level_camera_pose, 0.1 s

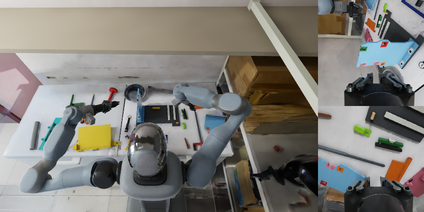R 256 1042 677, 44 88 16, -37 2 93, 25. L -284 918 648, 69 43 59, -34 90 -26, 15. Camera 1177, -1 83 56, 100 1 0
R564761419544588516463502593025 L429730412569543559466590474015

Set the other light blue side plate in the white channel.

R573762420546588513473500596027 L429730412568543559466590474016
